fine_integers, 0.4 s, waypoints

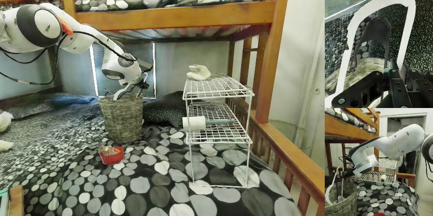R 763 467 304, 58 64 -51, 53 -77 -36, 10. Camera 217 -492 503, 57 77 -29, 80 -60 -2
76345,46747,30426,-22695,-4643,-10656,997

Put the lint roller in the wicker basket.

76235,46682,30466,-22697,-4549,-10595,3615
